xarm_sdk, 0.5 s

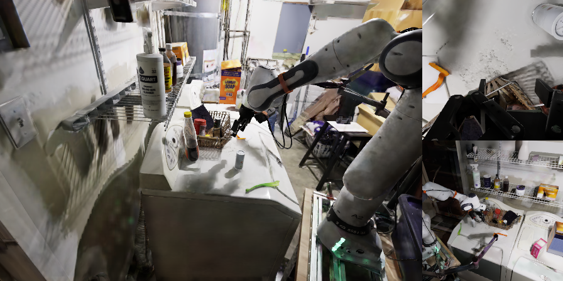R 499 -206 133, 23 -6 -97, 22 97 0, 70. Camera 265 658 630, 34 -78 -53, -90 -43 6
arm.set_servo_cartesian([499.2, -205.9, 132.5, -179.9, 13.9, 167.1])
arm.set_gripper_position(698)

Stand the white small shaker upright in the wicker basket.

arm.set_servo_cartesian([458.3, -151.5, 136.6, -180.0, 14.7, 167.1])
arm.set_gripper_position(699)
